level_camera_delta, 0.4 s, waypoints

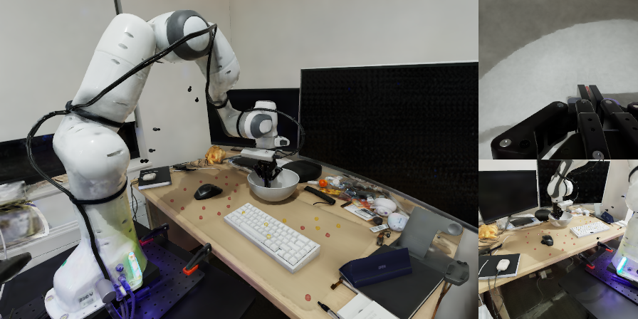R 103 455 933, 1 100 -2, -81 2 59, 8. Camera 503, -1 34 94, 100 4 0

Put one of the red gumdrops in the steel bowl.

R506503511502498501492
